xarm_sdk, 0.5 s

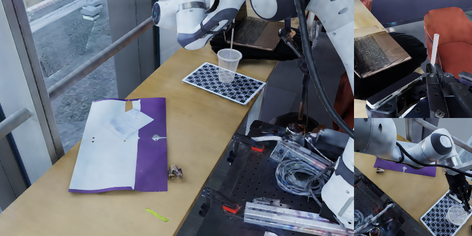R 542 -462 258, -46 -82 -34, -87 48 2, 4. Camera 118 752 826, 37 -69 -63, -88 -48 0
arm.set_servo_cartesian([541.7, -462.4, 257.5, 176.3, -70.3, -115.5])
arm.set_gripper_position(42)

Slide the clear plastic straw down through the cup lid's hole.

arm.set_servo_cartesian([544.7, -462.7, 238.0, 179.9, -69.9, -118.9])
arm.set_gripper_position(1)
